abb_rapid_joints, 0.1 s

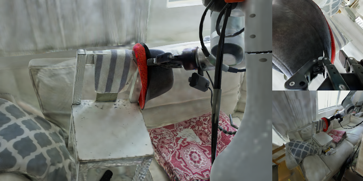R joints -10 33 -16 -118 99 108 -103, 647 -72 500, 62 71 -33, -38 65 66, 30. Camera -204 349 1153, 71 -30 -63, -39 -92 0
MoveAbsJ [-10.4,32.9,-15.9,-117.6,99.2,108.4,-102.8], vmax, fine, tool0;
g_MoveTo 30.1;

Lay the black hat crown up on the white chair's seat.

MoveAbsJ [-9.7,32.8,-16.0,-117.7,99.3,110.2,-102.8], vmax, fine, tool0;
